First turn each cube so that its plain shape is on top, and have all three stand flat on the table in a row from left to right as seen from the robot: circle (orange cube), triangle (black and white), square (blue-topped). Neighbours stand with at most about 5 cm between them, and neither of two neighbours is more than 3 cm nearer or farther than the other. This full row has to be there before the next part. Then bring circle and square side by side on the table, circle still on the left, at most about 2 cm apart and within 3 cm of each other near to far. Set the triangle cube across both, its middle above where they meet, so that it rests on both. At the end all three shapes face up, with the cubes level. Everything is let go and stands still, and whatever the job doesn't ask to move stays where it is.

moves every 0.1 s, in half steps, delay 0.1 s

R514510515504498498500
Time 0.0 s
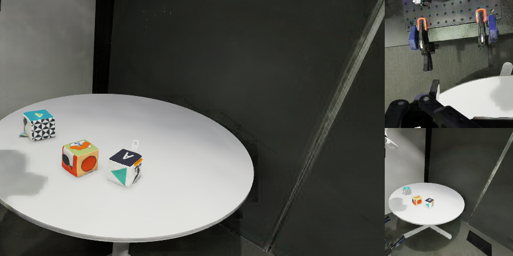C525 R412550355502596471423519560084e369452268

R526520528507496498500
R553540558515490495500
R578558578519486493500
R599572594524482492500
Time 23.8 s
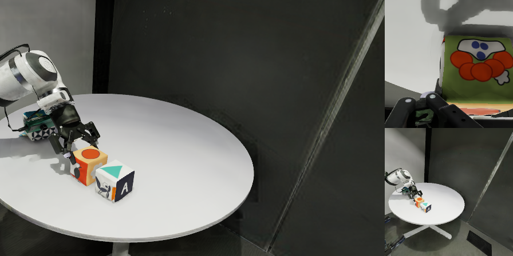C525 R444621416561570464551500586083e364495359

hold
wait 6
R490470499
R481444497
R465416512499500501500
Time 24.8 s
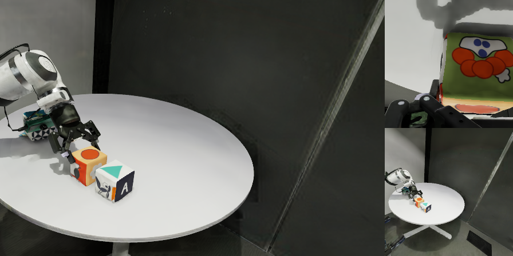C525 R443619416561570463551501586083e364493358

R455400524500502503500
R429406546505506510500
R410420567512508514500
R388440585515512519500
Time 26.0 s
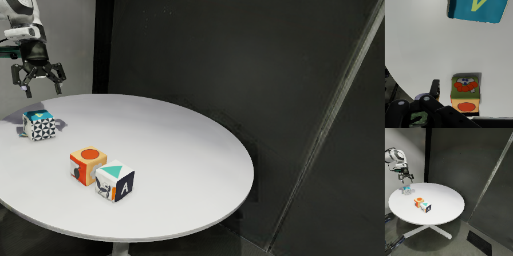C525 R393591451533590472565500576083e365489357

R421570579511516512500
R453582552506512508500
R476584532504510504500
R490566520501508501500
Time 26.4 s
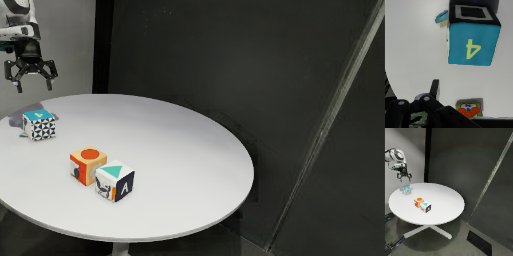C525 R384597459528593475568500574083e366497361

R491548516503506503500
R489534515503506503500
R489528512504506504500
R488526511502506504500
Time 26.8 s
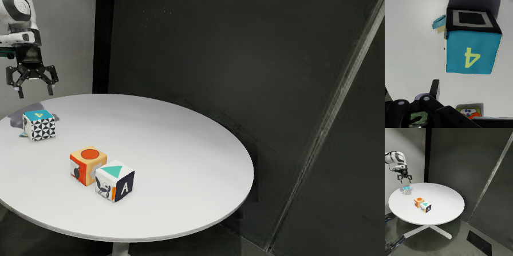C525 R384599460528592474568500573083e366500362

R489528509502506504500
R493526507503506503500
R497522506
R499512504
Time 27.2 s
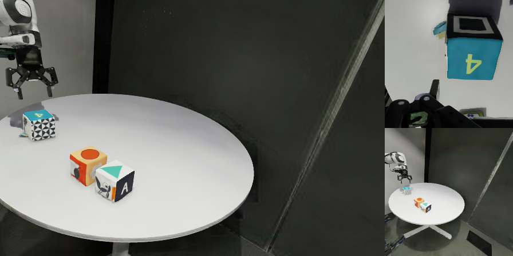C525 R383602460526593474570501571083e366502363

R497504506
R497498506
R500496503
hold
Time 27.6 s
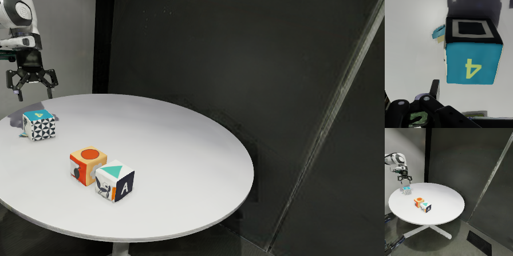C525 R383603461526593475570500571083e366503363

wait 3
R501498496
R501498496
R501498496
R501498496
R500520497
R500540497500502500500
R500554500
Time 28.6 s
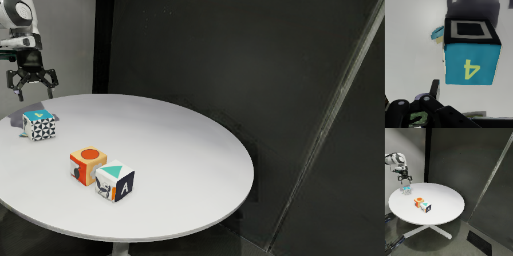C525 R383604461526593475570500571083e366503364

R500562503
R500564506
R499564507
R499560510
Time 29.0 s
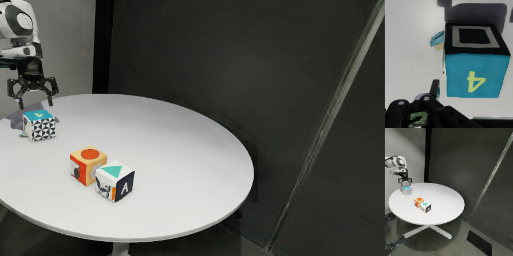C525 R383612460526593475571500571083e366506365

R499558510
R499550507
R499542504
R497528503
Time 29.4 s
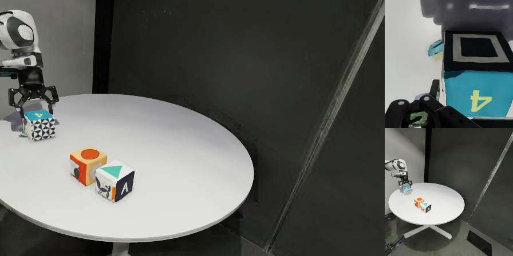C525 R384620459526593475571500571083e366510365

R496516504
R496508504
R496506504
R496506504
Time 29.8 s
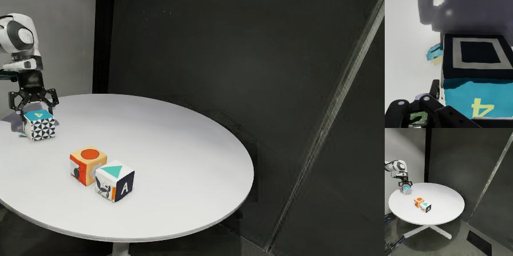C525 R383621459526593475571500571083e366511366

R496506504
R497506506
R499506504
R500504506
R500504506
R499502504
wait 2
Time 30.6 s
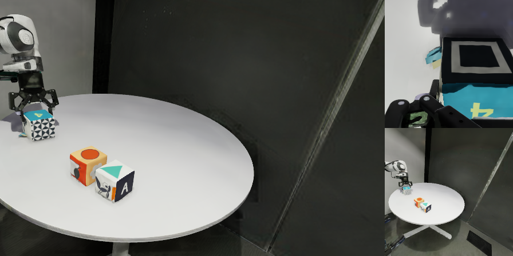C525 R383622460526593475571499571083e367512366

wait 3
R501498496
R501498496
R501498496
R501498496
R501498496497500500460
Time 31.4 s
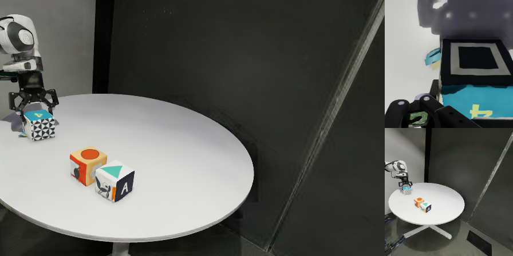C525 R383622461526593475571499571083e367512366

R501498496497500500460
R500498497497500500460
R501500499497500500460
R501502499500498500460
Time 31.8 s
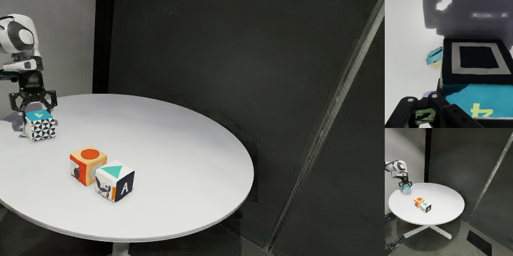C525 R383621460526593474571500570072e367512366

R500502500500498500460
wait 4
R500476503
R500450503
R508402497503498503490
R518356486504498504490
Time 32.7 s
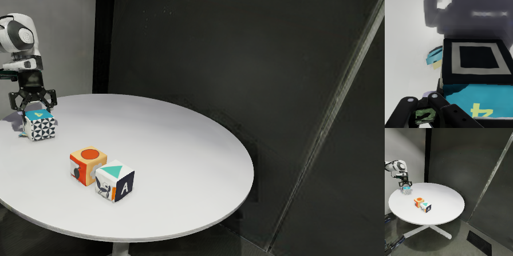C525 R383619461525594476571500571072e367508365

R549344461511496512490
R576352431515494519490
R601382402523494529490
R612412378527492535490
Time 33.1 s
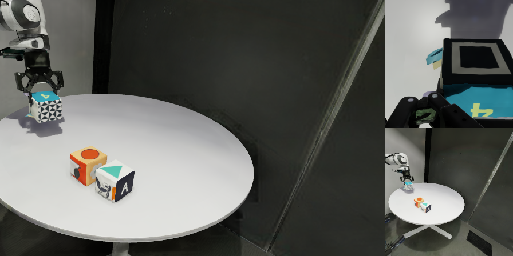C525 R392598462520597485569497572072e372492359

R620440355529492542490
R623460336531492546490
R617476334532492548490
R608474347536490546490
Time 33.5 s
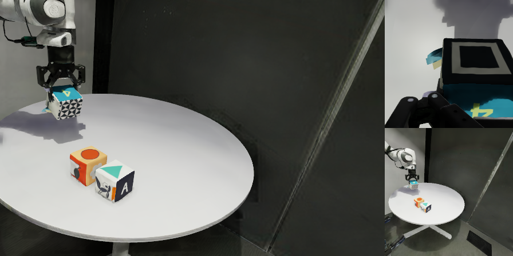C525 R415591448499600500567500575072e383472346

R599470366536490543490
R595466379538490542490
R597470389538490539490
R603476394538492539490
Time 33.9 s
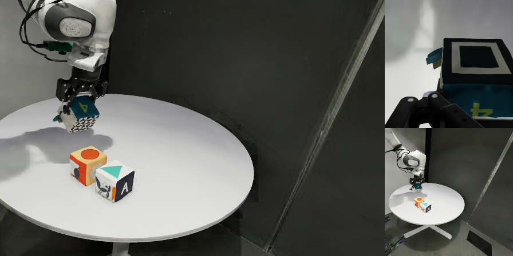C525 R433589431476596517563502578072e397462335

R609484394536492543490
R612488396536490546490
R618494399536490546490
R625502405536490546490
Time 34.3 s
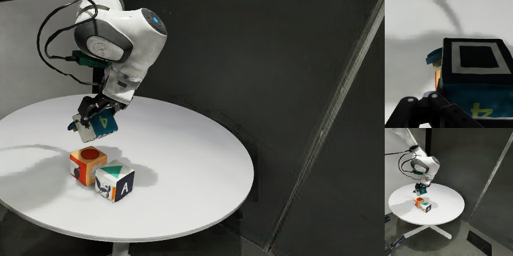C525 R451587415454583532559501581072e411462330

R631518414535492548490
R636532418534492546490
R639550420531490546490
R639564423531490546490
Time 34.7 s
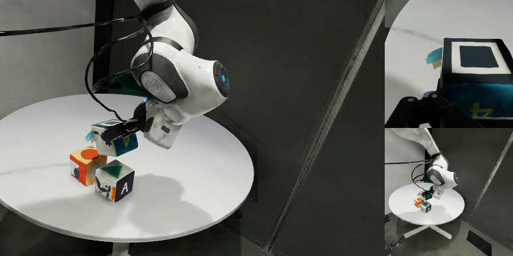C525 R471587399435562544556500583072e430473328

R631586432527490545490
R623604438525490544490
R589630461517490532490
R558648480511492521490
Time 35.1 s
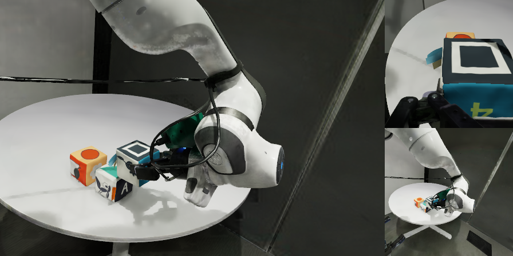C525 R489599387423541550554499584072e450495327

R528636498503492511490
R510612509500492506490
R506574511497492503490
R507544507
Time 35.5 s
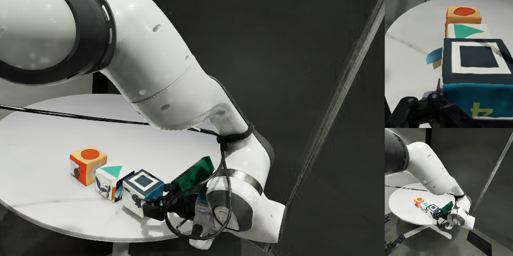C525 R491619387420536549552499585072e459515325

R510520501
R508506497
R508504494
R504504493495502503490
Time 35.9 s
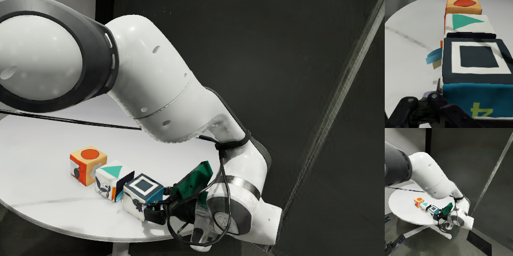C525 R492620388420536548550497586072e460520325

R500506492495502503490
R500506492493502505490
R498506493493502505490
R498504493
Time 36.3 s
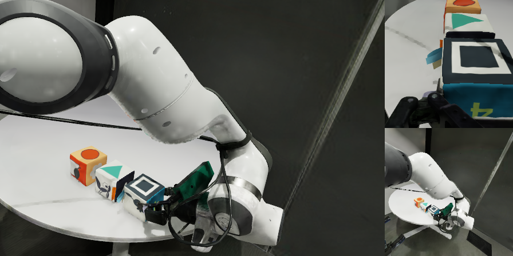C525 R492621387420536548551499586072e460521325

R498502496
hold
hold
hold
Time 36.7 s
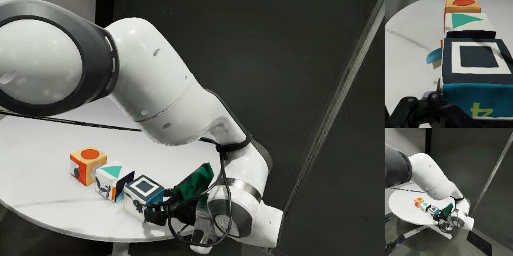C525 R492621387420536548552501586072e460521325

hold
R500500497501498499514
R500500497501498499512
R500500500501498499512
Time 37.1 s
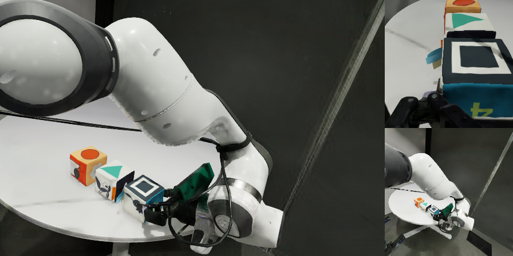C525 R492621387420536548552501586077e460521325

R500502500501498499507
hold
hold
hold
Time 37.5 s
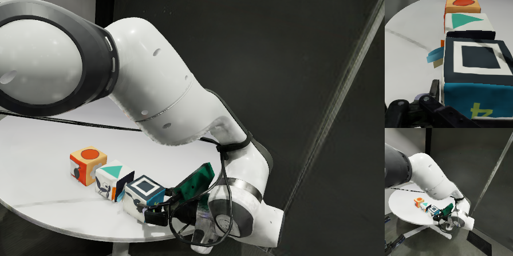C525 R493621387420536548552501586084e460521325

hold
hold
hold
hold
R508476488497498500500
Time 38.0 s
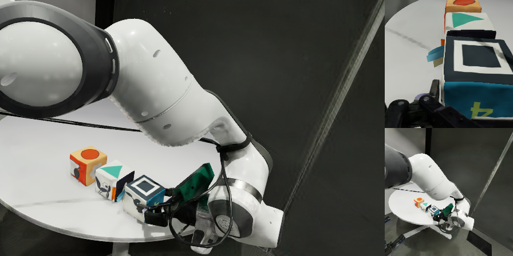C525 R492621387420536548551500586084e461521325

R519450476
R522418469494502497500
R521392465493506493500
R499392486485506475500
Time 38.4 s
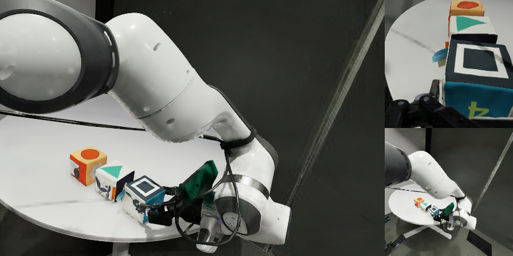C525 R496615383419538546549500587084e459516325

R471400506474508460500
R445424534464506444500
R422440551458502433500
R399448552454502429500
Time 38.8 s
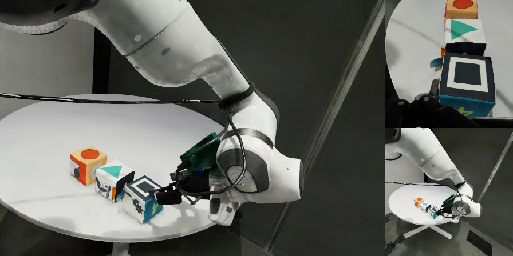C525 R497605388432562539549499587084e448496329

R386452540455506427500
R378454528456508426500
R378458517458508424500
R382464512461508427500
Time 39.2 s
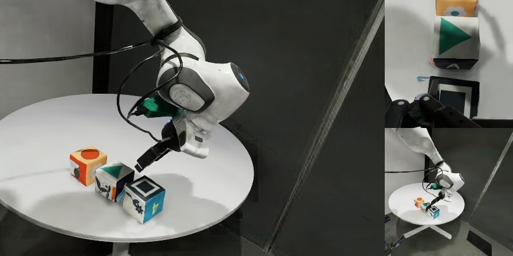C525 R484600398463591519547502588084e424474336

R387470512465508431500
R408492506474508445500
R429512501481508456500
R461528489491508474500
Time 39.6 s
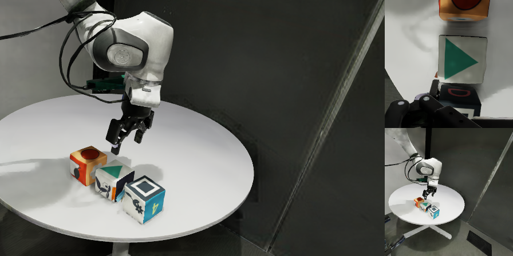C525 R470598404494600501548503588084e406465336

R486534482498508485500
R502524483501508493500
R509514484503508494500
R505506491503506497500
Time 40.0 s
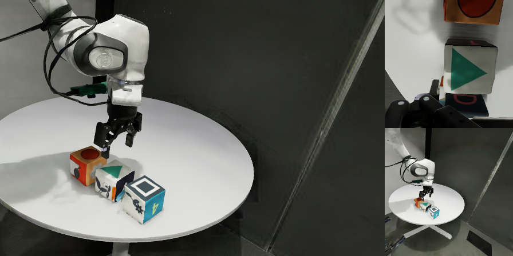C525 R468602402499600498549502587084e402465337

R501502496504506498500
R497500497504506498500
R497500497504506498500
R497500497
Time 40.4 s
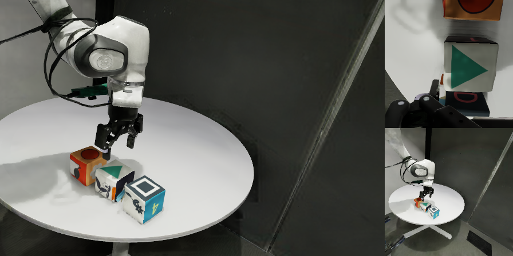C525 R468603402500600498550502587084e402465338

R494498497
R493496499
R492494500
R493494502
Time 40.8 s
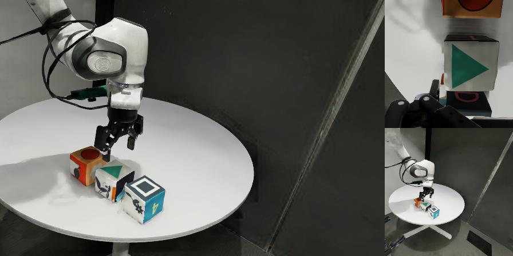C525 R468603401501600499551501586084e402465338

R494494500
R497494500
hold
hold
